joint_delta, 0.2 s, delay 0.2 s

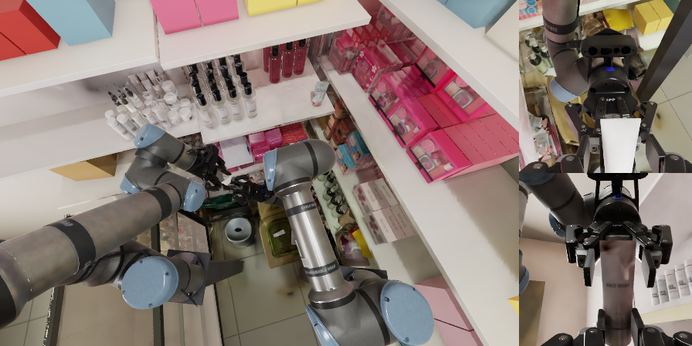R joints 111 -8 86 -319 -38 55, 337 196 -67, -1 84 54, 100 1 -1, 26. L joints 72 -93 143 -148 -122 70, 339 188 -23, -4 -55 -84, -100 2 4, 53. Camera 76 2 650, 41 9 -91, 9 -99 -6

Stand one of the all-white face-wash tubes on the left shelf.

R500500500500500500474 L494508508479502492447
